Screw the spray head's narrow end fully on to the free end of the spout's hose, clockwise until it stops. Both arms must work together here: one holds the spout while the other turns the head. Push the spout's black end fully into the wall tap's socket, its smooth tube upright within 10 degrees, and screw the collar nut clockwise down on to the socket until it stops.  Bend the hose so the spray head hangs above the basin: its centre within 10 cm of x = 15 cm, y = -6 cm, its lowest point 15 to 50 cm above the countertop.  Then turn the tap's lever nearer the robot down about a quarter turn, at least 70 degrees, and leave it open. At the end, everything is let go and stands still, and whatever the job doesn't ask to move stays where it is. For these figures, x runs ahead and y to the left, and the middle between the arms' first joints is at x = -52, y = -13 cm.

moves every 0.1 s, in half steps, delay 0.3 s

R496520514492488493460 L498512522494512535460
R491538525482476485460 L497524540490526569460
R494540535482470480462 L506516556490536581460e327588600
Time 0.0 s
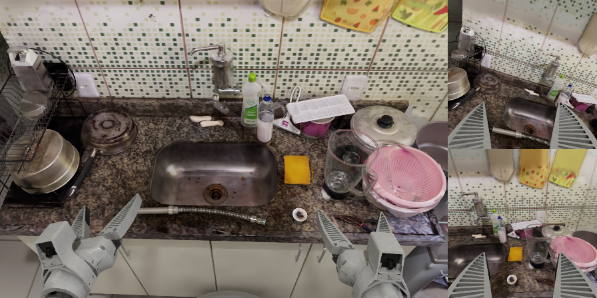C552 R559670341506537593600502492119e531629182 L431668350507535593595470504119e430631188

R492536539482468480487 L507516558490538581460
R494540540481470478494 L507514558491540583467
R495538541481470478500 L504516557488542582491
R499538539481470478500 L500518557488546582500
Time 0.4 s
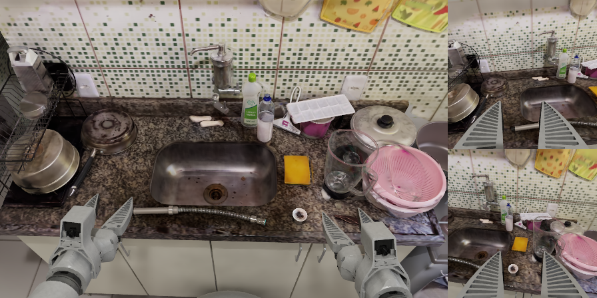C552 R557680345494550587599492512061e544642191 L430676357504547588597520484043e407640205

R502536540481470478500 L493516558488546582500
R503536542481470478500 L491516558487548580500
R503536542483470477500 L490516556487548580500
R493540538482468480500 L493518554484550579500e484438669
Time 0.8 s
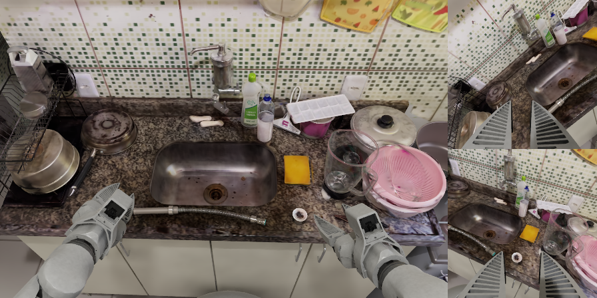C552 R554688350485562577593484532061e564654207 L432682365503557582569558457032e379642238

R490544535480468481500 L497524557483556585500e491430658
R493542538479470479500 L490520565482566592500e491420633
R496540539481470478500e585450625 L481514570484568591500e495428599
R503536542481470478500e573440624 L488508566487562576500
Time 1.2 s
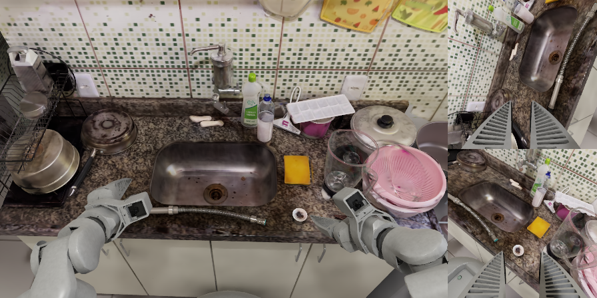C552 R553697357479574564582478553061e585654229 L435689371502567575521573435032e370631267

R509534545483470477500 L507518551483562564500
R507526551486470478500 L513524543481564561500
R506522556486470478500 L518528536479564557500
R510518563486470478500 L522532531477566554500
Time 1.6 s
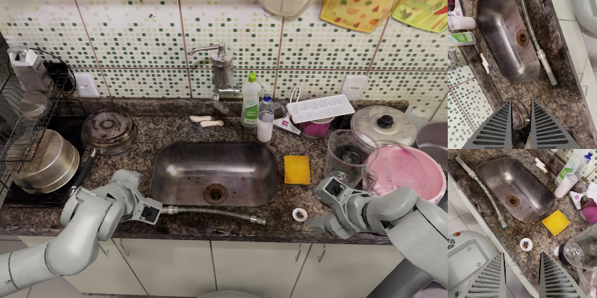C552 R550710362477587543562479576061e600645255 L434698381493577564444550434032e370619288

R507510571488472479500 L517512552480570555500
R500510571489472481500 L523510554482572551500
R492516564487470484500 L531512547480572547500
R489522559484470484500 L537532525474574544500
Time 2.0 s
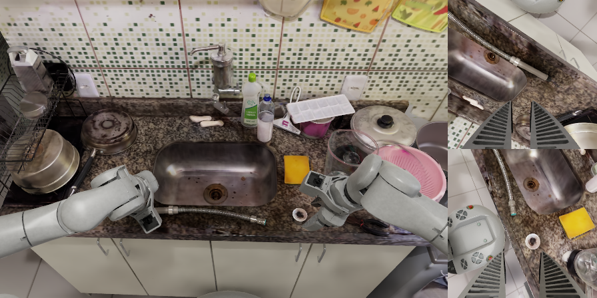C552 R551721367483596524541485590061e601637276 L438710382489585551407509466032e375612302

R489526554483470482500 L540534523473574542500
R482528551483468482500 L542540518471576539500
R483532548483468482500e429470594 L546542513470578537500e607464582
R485516531491480491500e460466563 L543542515471578534500e619460576
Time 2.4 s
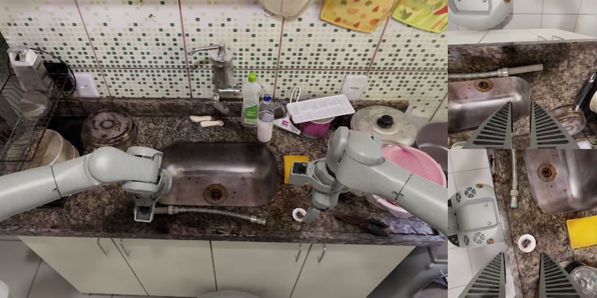C552 R550727374491599510523492597061e595635293 L443715387486589544403479511032e385608316

R492488532501494497500 L546532525472578532500
R501492511 L544538514469580531500
L545546503466580530500
R503504496e509478509 L547552502464588529500e679430527
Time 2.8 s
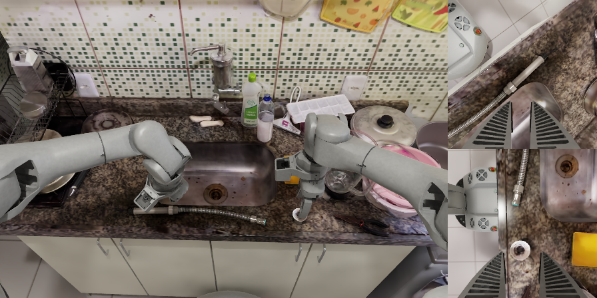C552 R548732381499600500506500600061e585630307 L452727389484594530437466570032e408602332

R502504495e510474510 L550552507458602532500e705438510
R505490513 L539526522471582525500e663450501
L518504524479560521500e614464496
L508486523490536515500e566476496
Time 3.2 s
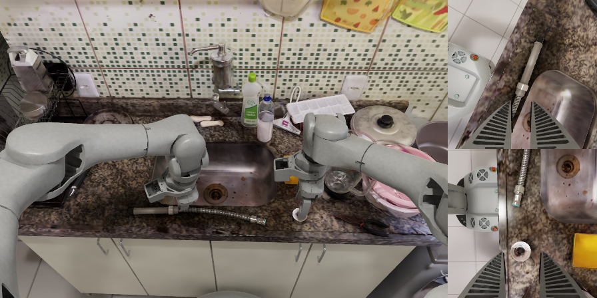C552 R548732381499600500506500600061e585629308 L459738386483596520471476593032e429598337

L515484519499512503500
R500504496 L506494506
L501496506
L498498505
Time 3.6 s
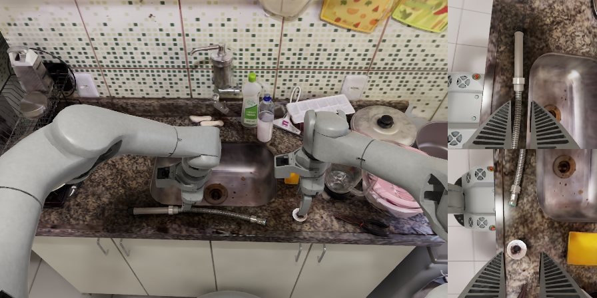C552 R548732381499600500506500600061e585627309 L461739389479596516498483599032e444593337

L500498504
hold
hold
hold
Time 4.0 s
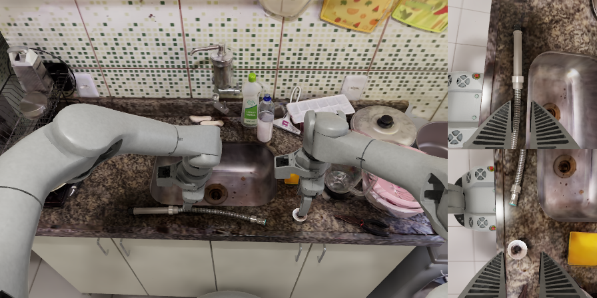C552 R548732381500600500506500600061e585627309 L462739389479596516499483599032e444593337

hold
R502516492 L488518500494500501500
R505534484 L477534496487500501500
R505546479 L483542494488500500500
R503544480 L491538496492500498500
R499528487e502500499 L496526493
R497526490e501498502 L499522494
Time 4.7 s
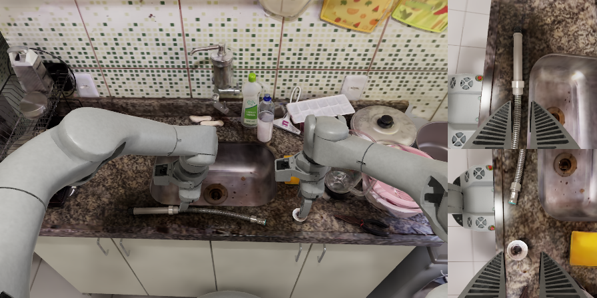C552 R549735380500600501506499600061e585628308 L458742390479597511499488599032e446595337

R499516507 L502524495
R497518504 L502526495
R498514496 L502518495
R496516493 L501514493
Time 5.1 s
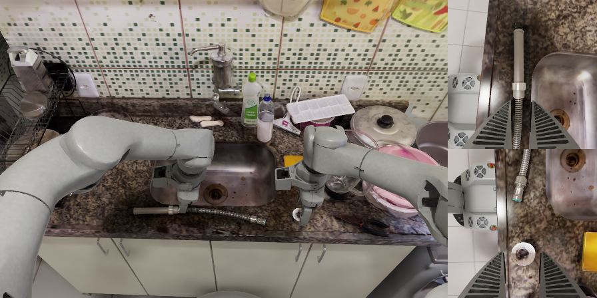C552 R549741378500600500507500600061e585629308 L457748390479597509498490600032e447600336

R497516495 L500514496
R496518493 L500514496
R498516492 L502514495
R498516492 L502516495
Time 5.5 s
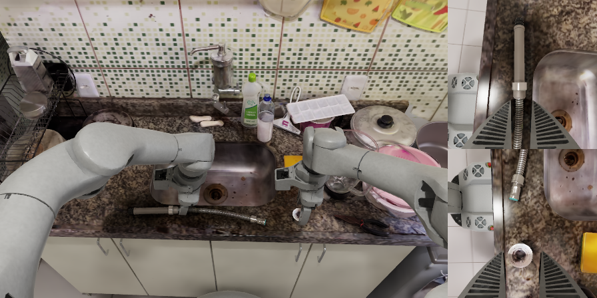C552 R549743379500600501507499600061e584630308 L457750390479597509498491600032e449602335

R497516495 L502514495
R497512495500498500460 L501510493498500501467
R497508495500498500460e503494501 L499506494498500501467
R499506494498500501460e504494503 L501504497500500500486
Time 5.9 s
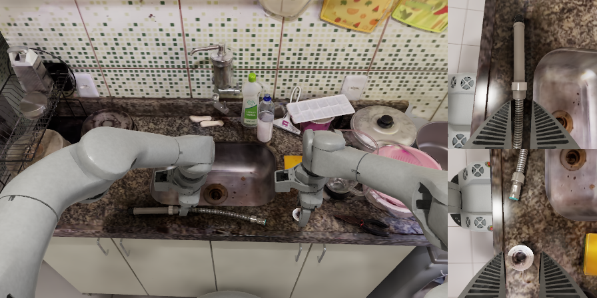C552 R549746379500600500507500600061e583631308 L457752390479597509498491600032e450604334

R499504494498500501460 L501504497500500500486
R500508488498500501460 L501504497500500500486
R500506491 L500504496
R499504494 L500504496
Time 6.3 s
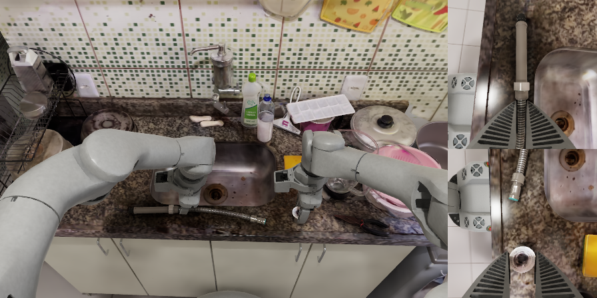C552 R549746379500600501506499600044e583630308 L457753389479597508498491600014e450605334

R499504494 L501504497
R499504494 L501504497
R499504494 L500504496
R499504494 L500504496
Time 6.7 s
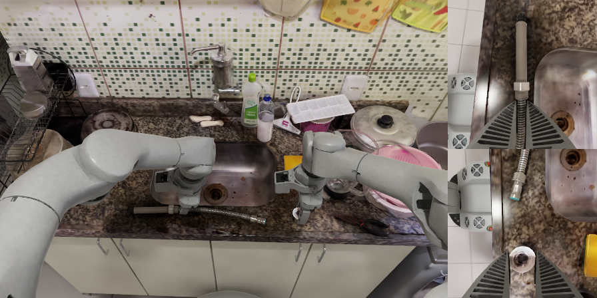C552 R549746379500600501506499600044e583631308 L457753389479597509498491600014e450605334

R499504494 L500502496
R499504494 L500502496
R499504494 L500504496
R499504494 L501504497
R499504494 L500502496
R499504494 L500502496
R499504494 L500504496
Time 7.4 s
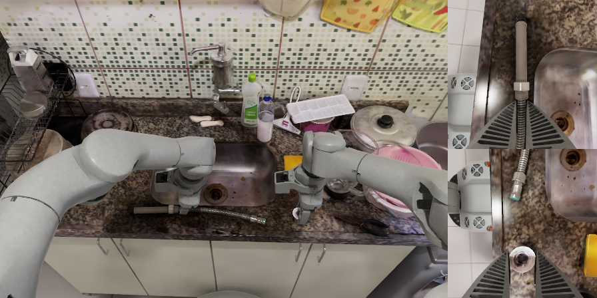C552 R549746379500600501506499600044e583631308 L457753389479597509499491600014e450605334

R503468494 L500504496
R507434492 L500502496
R521408497 L494478501
R530402497 L488452507501500497490
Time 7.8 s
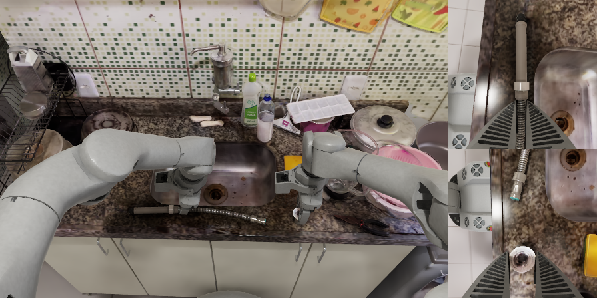C552 R549745378499600501506499600044e584630308 L457753389479597509499491600014e450605334

R528408496507488505490 L481440529505502493490
R521416497512478509490 L481444545508506489490
R505436504522460515490 L485454559511510483490
R486448512531448519490 L481460570513512479490
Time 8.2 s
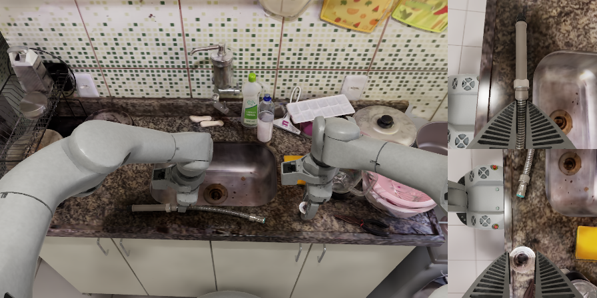C552 R552729375498600501504499600044e593622305 L456748390480598509500490600014e445600336

R475456512537440521490 L477462574513512479490
R472460511541438521490 L480462575513512479490
R470464507544438517490 L487464571513512479490
R470468500544440514490 L488466566513510479490
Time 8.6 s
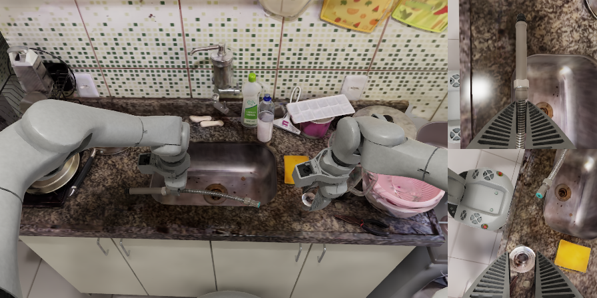C552 R550718376485598515475482595044e606615293 L453740401493598518506483598014e432591338

R469472497547442511490 L497470561512510480490
R469476494550446507490 L505474554513508482490
R468476492553450505490 L514478547511508483490
R466476492554450502490 L520480544509508484490
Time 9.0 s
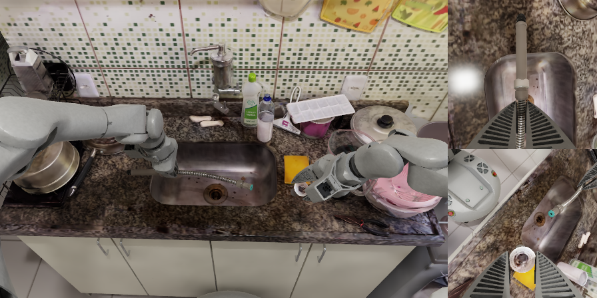C552 R543708380461584537440446559044e613612277 L452732416511596527512472595014e421589337

R468478492555454500490 L520480544509510484490
R469476497559458499490 L520482541509510484490
R468476500563464497490 L520484541509508484490
R468476500566468496490 L520484541509508484490
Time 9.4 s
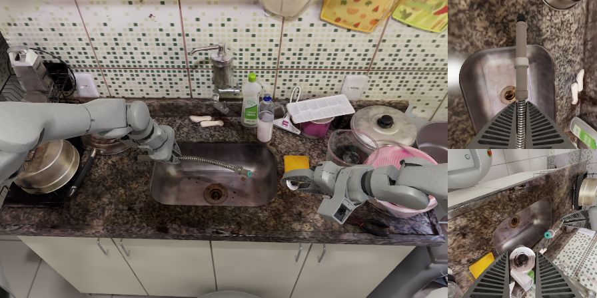C552 R536701382443565551428431508044e615612268 L456728426524591533515463592014e417591337

R466474500568472495490 L514492522504506491490
R467474502570474494490 L505502504
R478488501539486497490 L504502498
R491502496512496500490e495520496 L504500500
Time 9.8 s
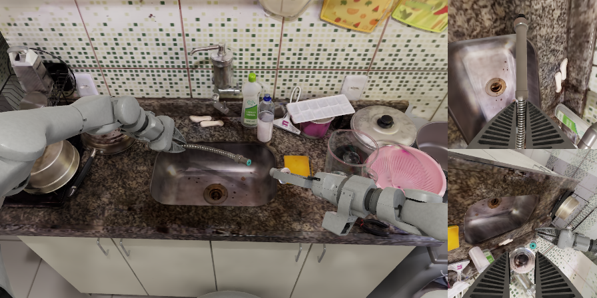C552 R530695383432543560429439463044e615614264 L459724433534587536516457589014e418595336

R498504496e498510492 L504498500
hold
R499496503
R498488508
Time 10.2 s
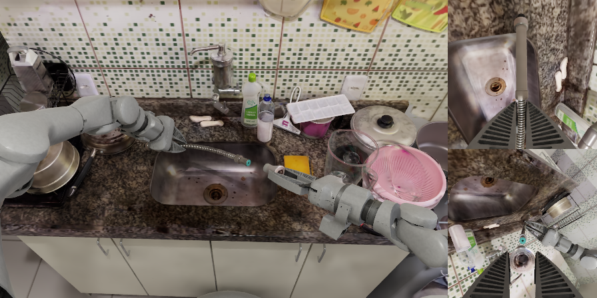C552 R527694383428529563432451445044e614619263 L459725433535587536516457589014e418596336

R498488508
R498492505
hold
hold
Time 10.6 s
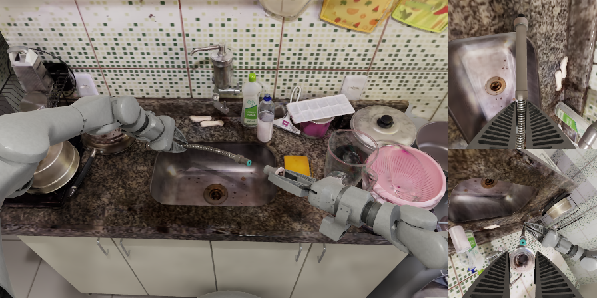C552 R527694383428529562432452444044e614620263 L459725433535587536516457589014e418596336

hold
hold
hold
R485510510498498501490
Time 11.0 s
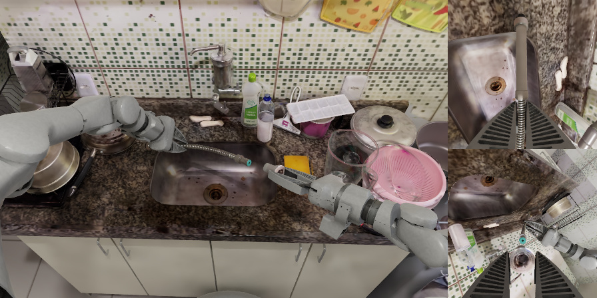C552 R526693383428529562432452444044e614620264 L459725433535587536516457589014e418596336

R469520522499496503490
R463518527500494504490
R463514527503494505490
R472510524
R479504523
R485502518
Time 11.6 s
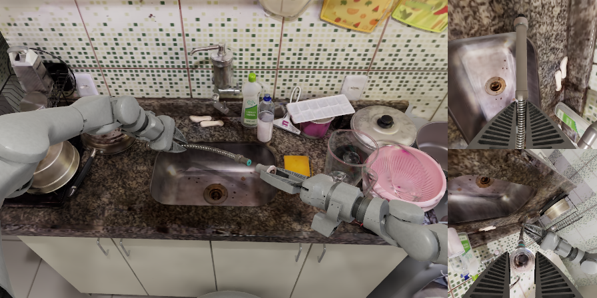C552 R521697386425528560435451442044e611624268 L459725433535587536516457589014e418596336

R489502517
R491502516
R491500516
R493498513484508516490 L506500499
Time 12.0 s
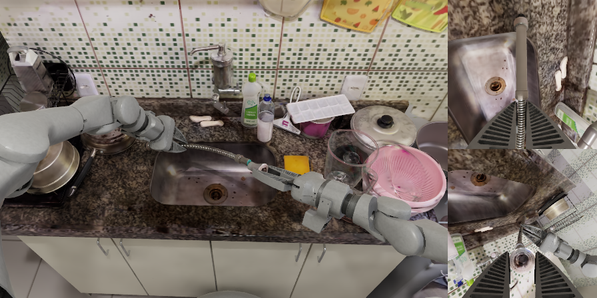C552 R516699389424527559436450441044e609628272 L459725433535587536516457589014e418596336

R495498507465514531490 L510498497
R497500504455518539490 L505500497
R498498501451520543490 L505502497
R497498499446520548490 L505502497
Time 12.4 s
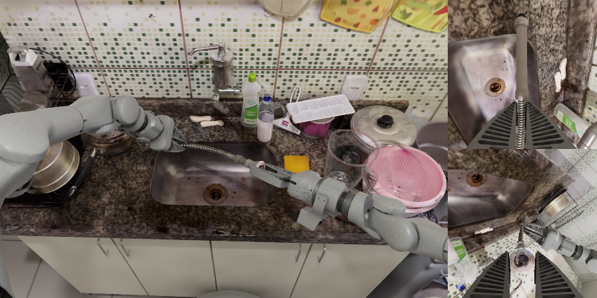C552 R515699392424526560438441448044e608629274 L459724433535587536516457589014e418596336

R496498497445520549490 L506502494
R498500496445520546490 L504502495
R498500496447520545490e495512491 L503502496
R498502496454518541490e494514489
